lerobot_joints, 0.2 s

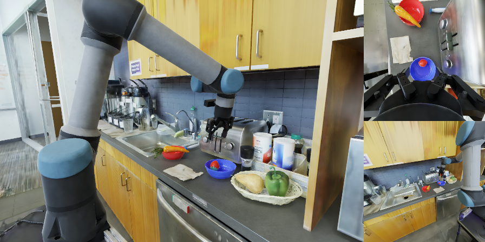R joints -198 -72 102 -117 -76 -102, 592 15 175, 3 25 -97, 99 -10 1, 75. Camera -55 -538 416, 61 77 -19, 78 -63 -2
{"j1.pos": -197.8, "j2.pos": -72.3, "j3.pos": 101.8, "j4.pos": -116.6, "j5.pos": -75.7, "j6.pos": -102.3, "grip.pos": 88}

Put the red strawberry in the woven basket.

{"j1.pos": -197.0, "j2.pos": -71.2, "j3.pos": 104.0, "j4.pos": -121.3, "j5.pos": -77.1, "j6.pos": -102.5, "grip.pos": 80}
